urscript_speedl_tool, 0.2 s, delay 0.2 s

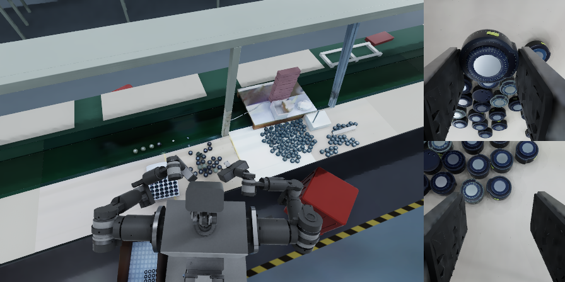R 94 1181 524, -31 82 48, 83 -1 55, 37. L -114 1189 490, 18 97 17, -67 0 75, 29. Camera 1278, 1 86 52, 100 -1 0

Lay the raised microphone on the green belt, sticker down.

speedl(in_tool([0.000, 0.000, 0.000, 0.00, 0.00, 0.00]), a=5) # right
rq_move(147) # right
speedl(in_tool([0.039, 0.177, -0.134, -0.08, 0.01, -0.37]), a=5) # left
rq_move(201) # left
